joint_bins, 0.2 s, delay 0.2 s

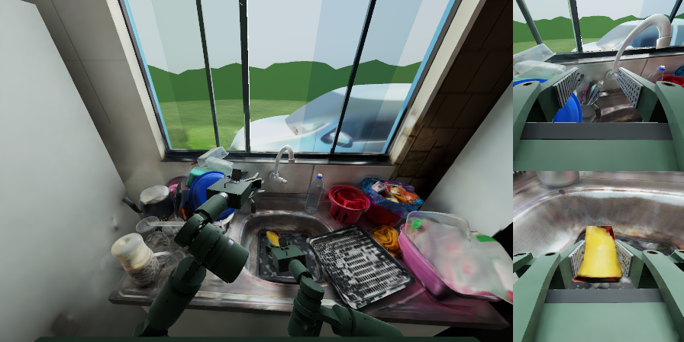R joints 117 -95 19 91 -22 -80 -117, 554 -84 -23, 78 14 -61, 18 -98 0, 46. L joints -104 -125 157 -108 54 86 -28, 606 31 303, 93 -25 -27, -26 -97 0, 60. Torso joints 172. Base. Camera 104 0 631, 85 0 -53, 0 -100 0

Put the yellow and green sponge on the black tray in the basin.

128 128 128 128 128 128 128 137 128 128 128 128 128 128 128 180 128 128 128 128
